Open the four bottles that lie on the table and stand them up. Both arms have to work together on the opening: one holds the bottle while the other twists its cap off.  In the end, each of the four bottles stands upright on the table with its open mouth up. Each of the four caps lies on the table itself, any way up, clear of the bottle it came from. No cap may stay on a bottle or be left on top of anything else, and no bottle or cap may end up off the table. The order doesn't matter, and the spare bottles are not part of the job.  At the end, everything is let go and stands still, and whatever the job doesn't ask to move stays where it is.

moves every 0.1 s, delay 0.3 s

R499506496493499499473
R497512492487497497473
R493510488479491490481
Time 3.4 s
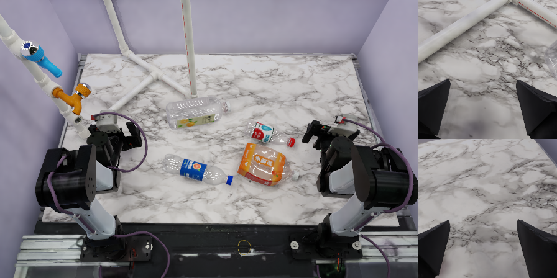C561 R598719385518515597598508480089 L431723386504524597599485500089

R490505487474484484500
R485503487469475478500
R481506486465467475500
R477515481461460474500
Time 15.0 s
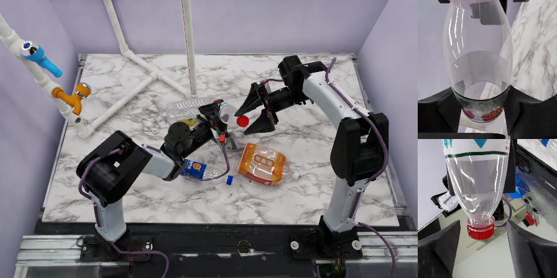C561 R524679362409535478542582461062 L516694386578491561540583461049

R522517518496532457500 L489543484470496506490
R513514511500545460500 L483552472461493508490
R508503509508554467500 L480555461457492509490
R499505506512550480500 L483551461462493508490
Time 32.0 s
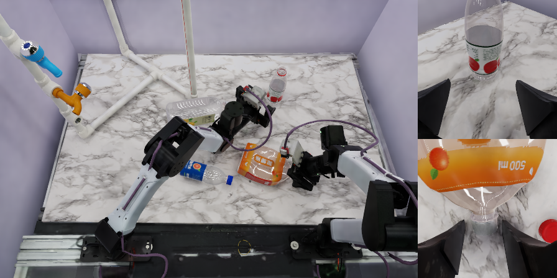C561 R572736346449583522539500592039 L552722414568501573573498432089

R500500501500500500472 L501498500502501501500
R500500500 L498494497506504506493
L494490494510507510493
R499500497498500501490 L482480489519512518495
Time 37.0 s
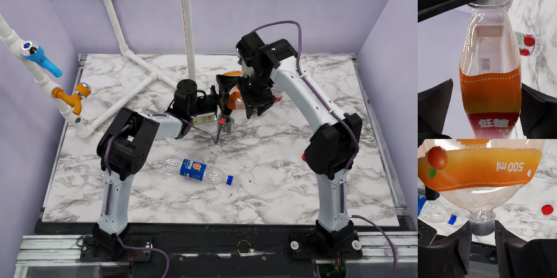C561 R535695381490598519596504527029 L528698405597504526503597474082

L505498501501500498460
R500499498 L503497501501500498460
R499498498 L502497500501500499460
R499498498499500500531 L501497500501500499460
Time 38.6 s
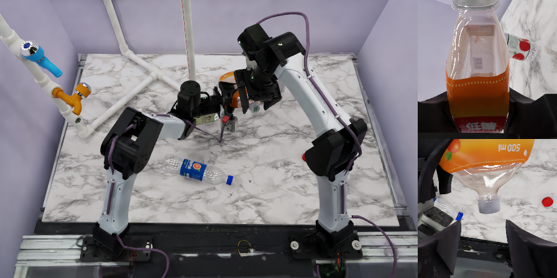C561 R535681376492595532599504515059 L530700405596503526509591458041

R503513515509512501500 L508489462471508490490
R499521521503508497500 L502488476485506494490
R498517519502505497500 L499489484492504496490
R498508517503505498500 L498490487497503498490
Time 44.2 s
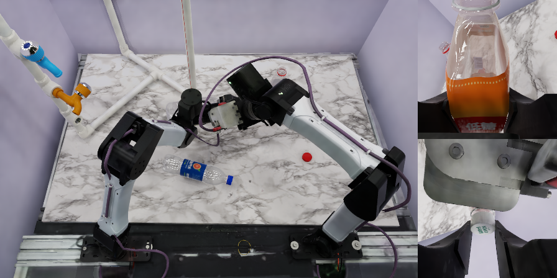C561 R537679377490583555452448571029 L534700391598499517515556419041

R504484487502498497490 L500497501
R504480485502498499490
R504481487 L500500502
R504483489 L499502503
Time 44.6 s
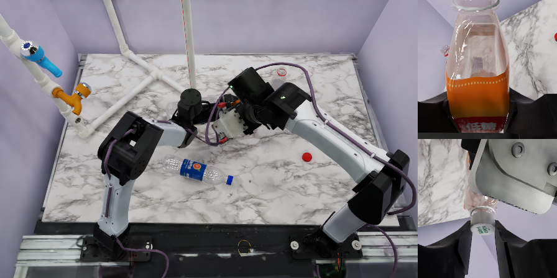C561 R536678377491583556442450565029 L535699390599497517515557419041

R505485491 L499504504498497501490
R505486492 L499505504497497502490
R505486492 L499506504497497502490
R505486492 L499505503497498502490
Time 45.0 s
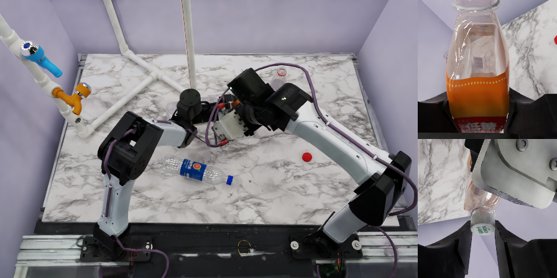C561 R536677375490583555441450564029 L535697390599495515515559421041

R504487493 L499505503497498501490
R504490495 L499504503
R502495498 L499502502
R502500501 L500502501
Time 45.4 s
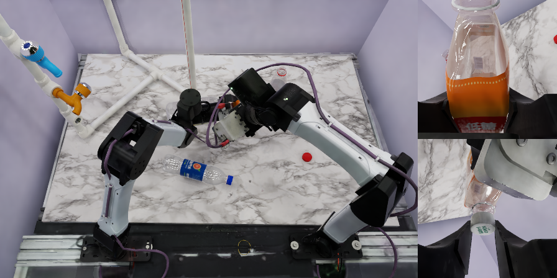C561 R537674374490582556441450563029 L535698390599496515515558420041

R500502502
R499502502
R499502502
R498502502
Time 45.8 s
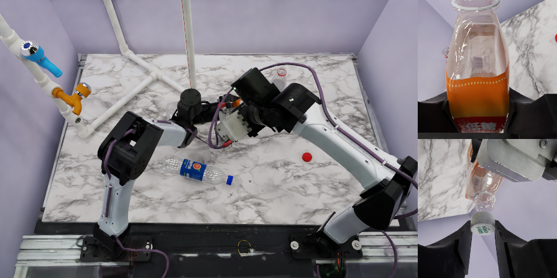C561 R538672373490582557441449563029 L535698390599497517516558420041

R498502502
R498502502
R498502501
R498503501
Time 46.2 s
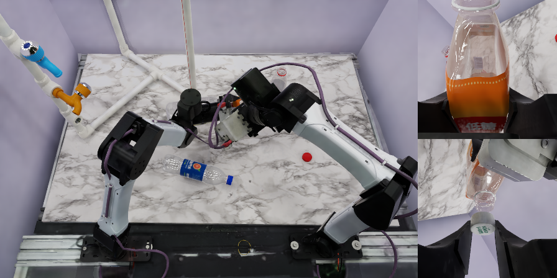C561 R538672373490582557441449563029 L535698391599497517516557419041

R499503501
R499502501
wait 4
R500501493497500500490 L506502494493503499490
R500502485495499500490 L511504488485506499490
R500521469487494499490 L523509477473511498490
R501539454481490498490 L532513469464514498490
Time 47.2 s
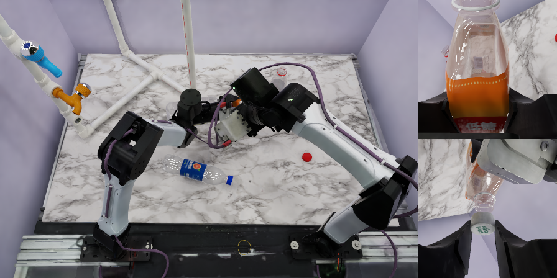C561 R537673373490582557441449563029 L535698390599497517516557419041

R503561443475488497490 L536520465462516499490
R506574436472487496490 L535525465462516501490
R505578437472489496490 L529526470468514502490
R503579440473490497490 L524523476473512502490
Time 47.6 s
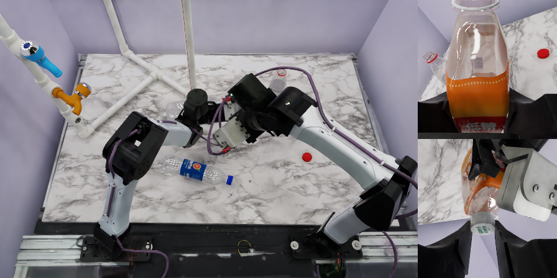C561 R536678367489586550438455564029 L542699385599496509510539408041

R500579445475491498490 L517522482481509501490
R498580449476492499490 L513522487487507501490
R498577457480494500490 L506523492493504500490
R498577464483496500490 L503522496498503499490
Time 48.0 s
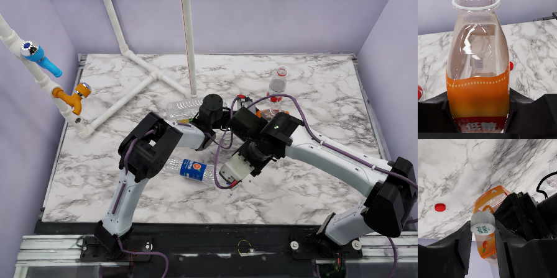C561 R539702351494597525428478566029 L552707377600497497498510401041

R500567474487497499490 L500517498
R501555482491498500490 L500513498501502499490
R503536487494499500490 L500506499
R505524487494499499490 L500501499
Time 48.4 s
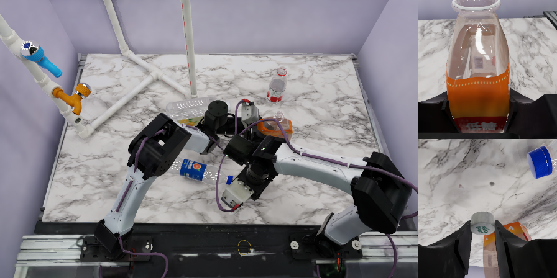C561 R541725340498600508424493565029 L555716375600499495495500400041

R506514487494499499490
R507510486494499499490 L499501498
R508508485494499498490 L499501498
R509508485493499498490 L499501498
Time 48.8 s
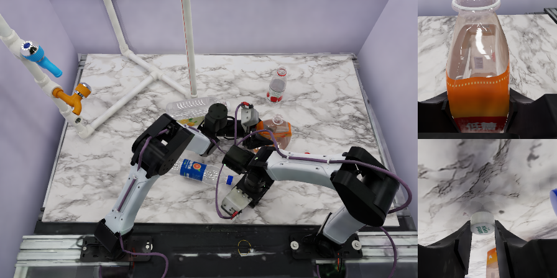C561 R540736338498600506424495564029 L555718375600499494494500400041

R509507485493499498490 L499501498
R509507485493499498490 L499501498
R509506486494499498490 L499501498
R506503490495499498490
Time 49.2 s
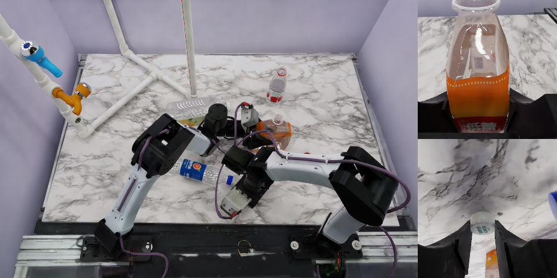C561 R540736338498600506424494564029 L555718375600498494494500400041

R503501494497499499490
R502499497
R502499499
hold
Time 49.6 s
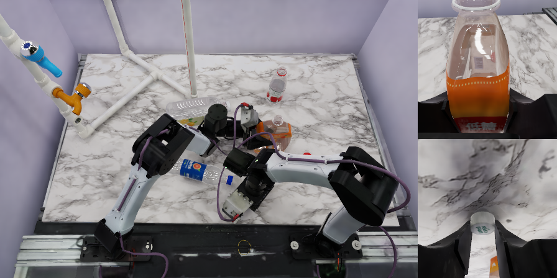C561 R541738336498600502424498564029 L555718375600498493493501400041

hold
hold
hold
R499499502
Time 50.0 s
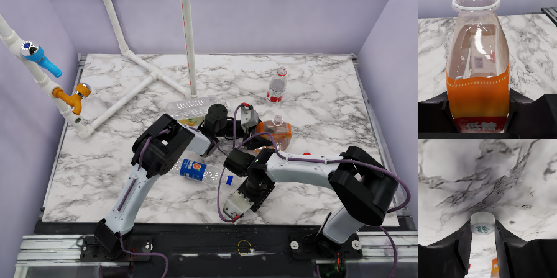C561 R542738335499600500423499564029 L555718374600498492492501400041

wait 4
R501499500501501500531 L500500500500500500540
R502499499500501499531 L500500499500500500540
R505491497499501498530 L493498499500501500540
R508484495498500496500 L487497498500502500512
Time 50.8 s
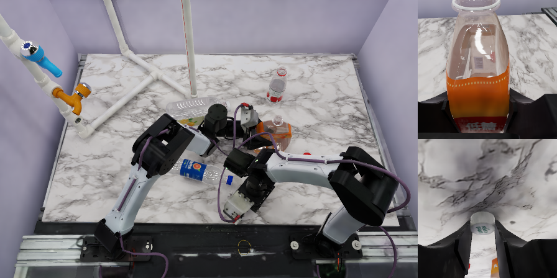C561 R542738335499600500423499564030 L555718374600498492492501400042

R508466495498501496500 L472494498500502500508
R505449498499502498500 L458490498
R504440502503510502500 L448485503500500501500
R507441502504518504500 L445474508502499500500
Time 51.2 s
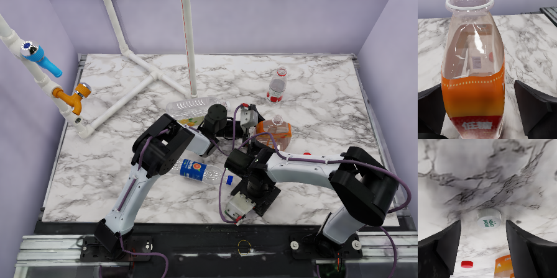C561 R544737333502600498423503564060 L554719374600498491491501400086

R520453503506534507500 L449472505501494505491
R528462505507548510500 L451480498499490511491
R536470508507557513500 L454491485496487521494
R538473508508561515500 L455500480495485528500
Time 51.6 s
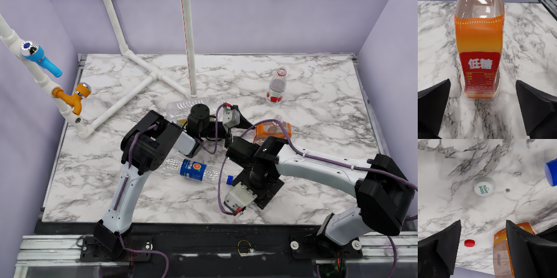C561 R543720334497600501428497569060 L539721376600502494494496400088

R539478507508561515500 L456506476495486533500
R540482506507560515500 L454514474495487537500
R539484507507560516500 L452521470495491542500
R539485509508560517500 L449526466495494545500
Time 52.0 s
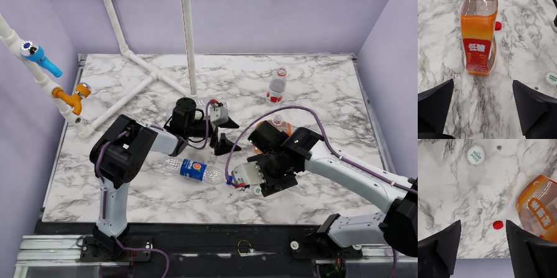C561 R554708337485598515478482596060 L525713372598519507508496400080

R538486510509559518500 L447523462496499550500
R537486512510559519500 L445513464499503552500
R536486515512558521500 L443505466501509554500
R535486518514558522500 L440501465502514556500
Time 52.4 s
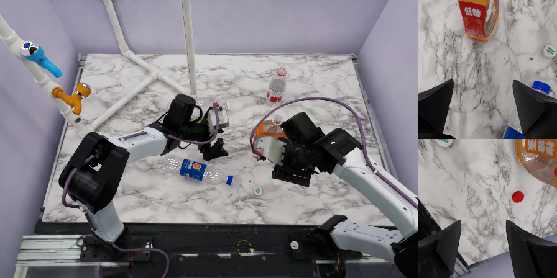C561 R565703339482594529530477593060 L515716366587548514517498401080

R535486520516557523500 L440502466501519556500
R534485522518555524500 L441503466500523556500
R535485523520553523500 L446508469498525553500
R535486523521551523500 L450510470496526551500
